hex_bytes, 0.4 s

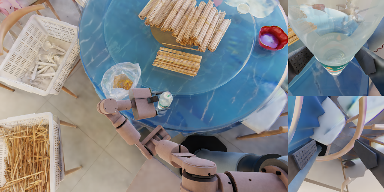R 966 846 297, 2 100 3, 100 -2 -8, 82. L 93 867 230, 86 47 21, 24 -1 -97, 81. Camera 982, -2 96 28, 100 2 0

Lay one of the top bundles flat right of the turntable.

8008008008008008000168087FA5F3800800800012
